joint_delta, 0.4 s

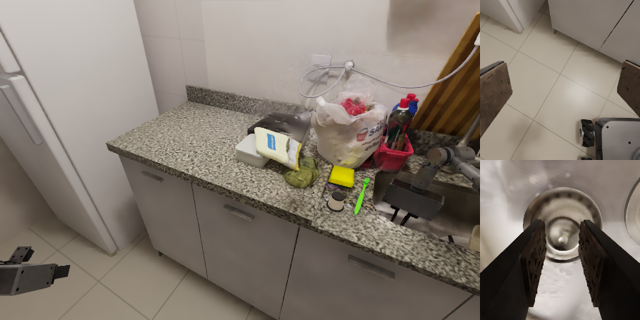R joints 131 -58 -103 -50 57 89 41, 637 -578 37, 1 0 -100, -64 -76 0, 23. L joints 111 117 -80 -145 12 88 -7, 367 459 196, 56 4 -83, 3 -100 -3, 78. Torso joints 199. Base. Camera 81 -1 716, 82 0 -58, 0 -100 -1

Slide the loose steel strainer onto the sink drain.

R500497500505500497498499 B500500500
